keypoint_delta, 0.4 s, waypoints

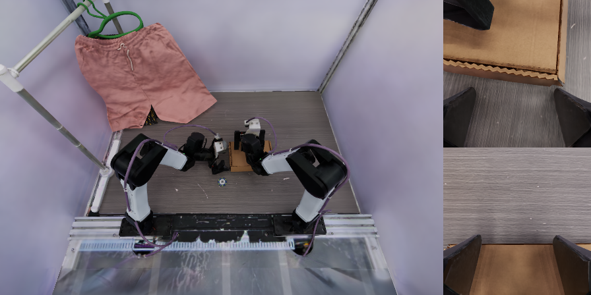R 111 795 501, -2 38 93, 100 -1 3, 78. L 8 833 408, 90 42 16, 18 -1 -98, 88. Camera 855, -1 87 49, 100 1 0

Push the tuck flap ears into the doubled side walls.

R506520485499513495508506496 L500500500499500505501500496
